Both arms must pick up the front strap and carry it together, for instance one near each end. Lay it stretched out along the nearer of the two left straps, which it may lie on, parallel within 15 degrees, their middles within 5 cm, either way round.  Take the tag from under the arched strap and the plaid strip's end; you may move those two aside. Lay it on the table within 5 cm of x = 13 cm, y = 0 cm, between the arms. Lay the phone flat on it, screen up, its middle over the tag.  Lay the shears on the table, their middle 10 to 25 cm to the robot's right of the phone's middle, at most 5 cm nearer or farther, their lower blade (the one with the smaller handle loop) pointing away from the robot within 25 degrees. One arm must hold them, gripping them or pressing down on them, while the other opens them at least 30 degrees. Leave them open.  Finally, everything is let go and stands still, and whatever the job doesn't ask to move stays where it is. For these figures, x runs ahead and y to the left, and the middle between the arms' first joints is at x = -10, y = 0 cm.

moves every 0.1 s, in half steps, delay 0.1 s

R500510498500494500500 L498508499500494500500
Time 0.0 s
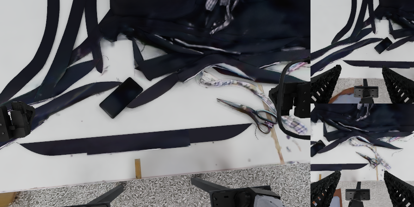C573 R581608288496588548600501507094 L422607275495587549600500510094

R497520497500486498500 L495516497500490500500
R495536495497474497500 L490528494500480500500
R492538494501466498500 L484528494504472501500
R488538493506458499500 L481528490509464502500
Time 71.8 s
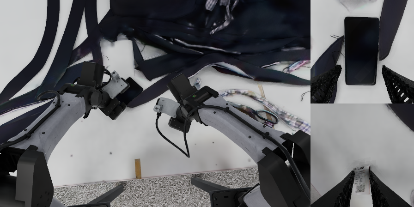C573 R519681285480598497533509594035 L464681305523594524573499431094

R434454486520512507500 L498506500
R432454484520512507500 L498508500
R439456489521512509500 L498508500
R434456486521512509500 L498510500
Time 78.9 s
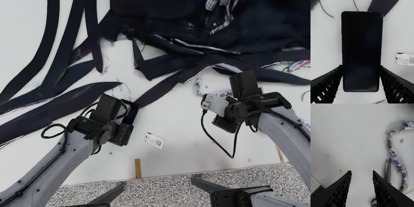C573 R559671288484598510542497591047 L469678278509597520595498468082

R547500492493484506500 L505464505524460498490
R547498496491484506500 L505466505524460498490
R552498503491486506500 L504466501524460498490
R544500503492488508500 L502468500522466498490
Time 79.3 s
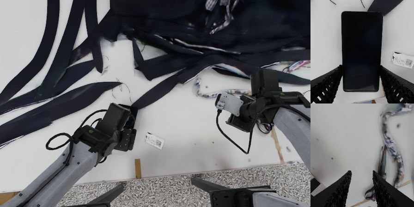C573 R570671289485598510540497592047 L471678273505597523598499482082

R554502501491490506500 L501468498522464498490
R558502500491488506500 L499470494520462499490
R550502502492490508500 L499470494520466499490
R559502504492490508500 L498470490520466499490
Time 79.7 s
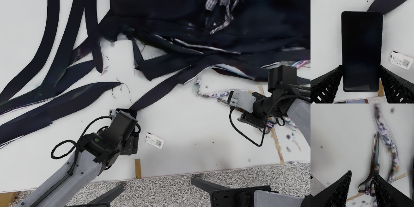C573 R581671291487599509539497592047 L473678269502597525600500493082

R561504503492488508500 L495472489519466501490
R561504503492488508500 L495472489519466501490
R565504502492490508500 L493472489519466501490
R558504500492488508500 L492472492519468501490
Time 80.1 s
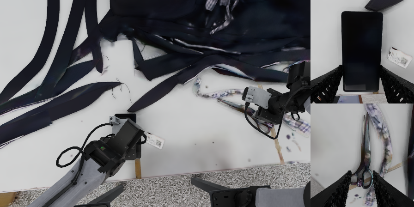C573 R593671294487599509538497592047 L475678264499597525600500503082

R551504499492490508500 L490472494519470501490
R540506494492490508500 L489474499517472502490
R527514491490490509500 L488474501517474502490
R517520487490492509500 L488474503519478501490
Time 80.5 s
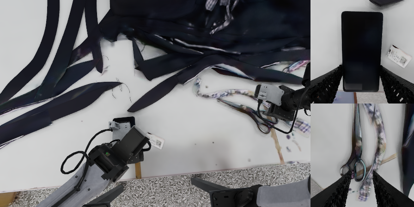C573 R603671297488599509536496593047 L476678261496597526599501512082

R513524486490494509500 L489474505519482501490
R511522487492496508500 L487474507519484501490
R510520491494496508500 L488472509519484501490
R511520495496496507500 L488472509519484501490
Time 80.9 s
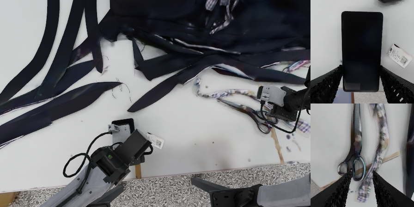C573 R606674296487599506535499594047 L476678260495597525599501517082

R512520497496496507500 L488472509517486502490
R515518500498496507500 L488472509517486502490
R511514501498498507500 L486472512517488502490
R507510502500498506500 L487472514519490501490
